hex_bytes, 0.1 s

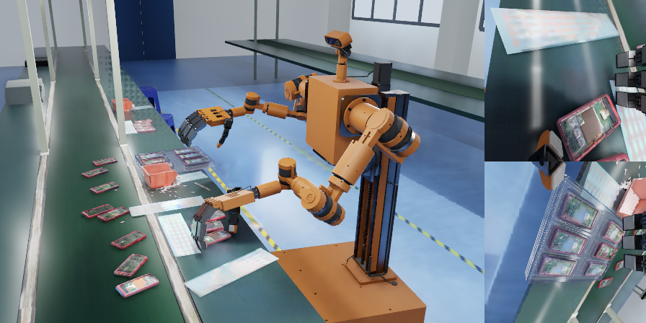R -175 742 2330, -6 98 21, 97 11 -23, 114, tips -129 -30 147, -227 -163 111, -205 -196 107, -177 -221 95. L -60 846 1529, 26 96 -6, -35 3 -94, 115, tips -129 41 142, -208 171 112, -183 202 109, -153 225 99. Base. Camera 872, 0 34 94, 100 0 0

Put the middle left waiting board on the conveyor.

8008008008008008000008008008008008008008008008008008008007DB80680B8018058104787F280C7F77F87FB7C27C98378097C683D801800800800
